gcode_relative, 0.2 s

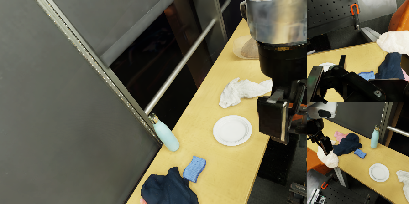R 358 135 471, -2 8 -100, 21 98 8, 88. Camera 332 358 777, 67 -44 -60, -73 -51 -45

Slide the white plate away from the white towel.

G91 G1 X39.4 Y-33.8 Z-37.5 A-1.2 B-0.5 C-0.8 S88.2
